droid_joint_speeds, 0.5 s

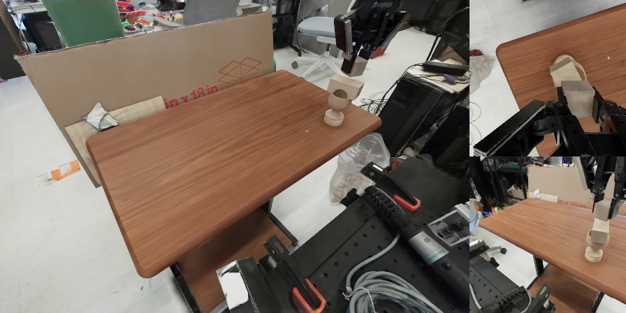R joints -1 8 -18 -132 2 140 -5, 495 -166 135, -1 -1 -100, 25 97 -1, 29. Camera 256 276 321, 59 -40 -70, -55 -83 1

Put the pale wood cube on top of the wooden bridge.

[0.00, 0.04, 0.01, 0.00, 0.02, 0.04, -0.01, 1.00]
